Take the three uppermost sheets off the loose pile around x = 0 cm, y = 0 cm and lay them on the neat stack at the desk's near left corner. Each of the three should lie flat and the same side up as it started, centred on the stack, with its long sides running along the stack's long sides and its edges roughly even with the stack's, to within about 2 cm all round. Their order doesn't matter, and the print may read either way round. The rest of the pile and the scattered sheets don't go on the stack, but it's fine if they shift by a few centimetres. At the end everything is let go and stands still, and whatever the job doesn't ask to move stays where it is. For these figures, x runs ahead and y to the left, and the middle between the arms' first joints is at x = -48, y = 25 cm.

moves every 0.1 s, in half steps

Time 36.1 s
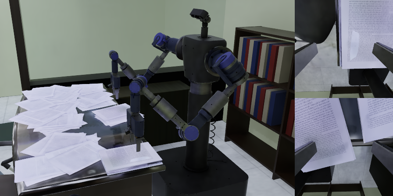C521 R441702798499600499469501595090e493688825 L486692585499600503465496594090e554668575

hold
hold
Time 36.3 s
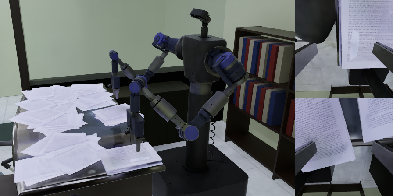C521 R441702798499600499469501595090e493688825 L486692585499600503465496594090e554668575

hold
hold
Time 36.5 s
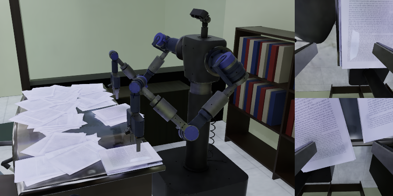C521 R441702798499600499469501595090e493688825 L486692585499600503465496594090e554668575

hold
hold
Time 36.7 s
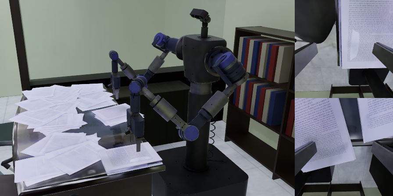C521 R441702798499600499469501595090e493688825 L486692585499600503465496594090e554668575

hold
hold
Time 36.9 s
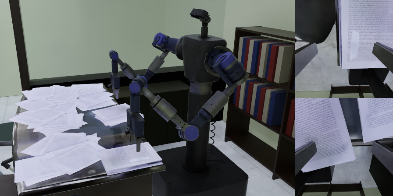C521 R441702798499600499469501595090e493688825 L486692585499600503465496594090e554668575

hold
hold
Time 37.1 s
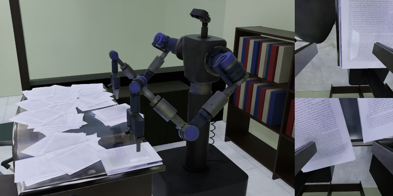C521 R441702798499600499469501595090e493688825 L486692585499600503465496594090e554668575

hold
hold
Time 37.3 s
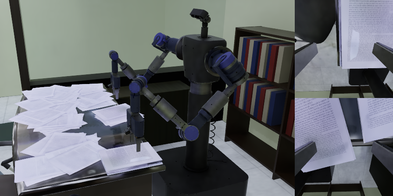C521 R441702798499600499469501595090e493688825 L486692585499600503465496594090e554668575

done
